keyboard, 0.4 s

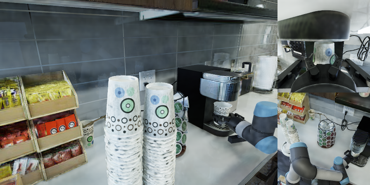R 437 401 814, -18 0 98, -98 1 -18, 71. Camera 503, -1 31 95, 100 3 0

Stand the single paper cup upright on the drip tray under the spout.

> d1 f3 s1 x1
